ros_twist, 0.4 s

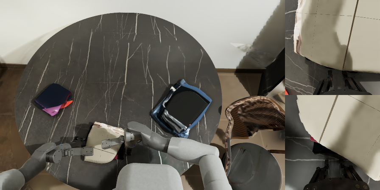R 328 122 14, -3 16 -99, 97 24 1, 23. L 344 354 31, 48 -31 -82, -87 -7 -48, 22. Camera 19 34 1240, 47 2 -88, 8 -100 2

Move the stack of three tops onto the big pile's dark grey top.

right_twist: {linear: {x: 0.001, y: -0.002, z: -0.001}, angular: {x: 0.00, y: 0.00, z: 0.00}}
right_gripper: {position: 0.023}
left_twist: {linear: {x: -0.002, y: -0.003, z: -0.001}, angular: {x: -0.25, y: -0.04, z: 0.25}}
left_gripper: {position: 0.024}
